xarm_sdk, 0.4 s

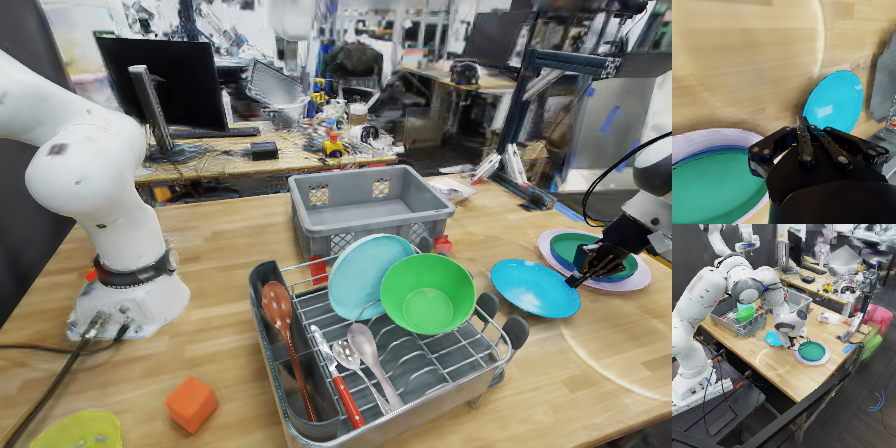R 547 -79 49, 8 43 -90, 16 89 43, 3. Camera 186 576 545, 80 -23 -56, -27 -96 2
arm.set_servo_cartesian([546.9, -79.5, 49.4, 154.3, 0.3, 169.6])
arm.set_gripper_position(27)

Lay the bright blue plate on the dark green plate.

arm.set_servo_cartesian([552.1, -136.9, 104.0, 151.8, -0.1, 166.0])
arm.set_gripper_position(0)
